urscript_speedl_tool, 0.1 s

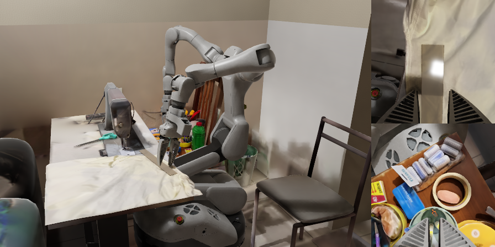R -125 829 2157, -2 98 -21, -100 0 10, 13. L -86 633 1256, -23 96 -15, -79 -28 -54, 44. Camera 974, 0 34 94, 100 0 0

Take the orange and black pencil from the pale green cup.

speedl(in_tool([0.000, -0.003, 0.020, 0.00, 0.00, 0.00]), a=5) # right
rq_move(227) # right
speedl(in_tool([0.000, 0.003, -0.015, 0.00, 0.00, 0.00]), a=5) # left
rq_move(160) # left
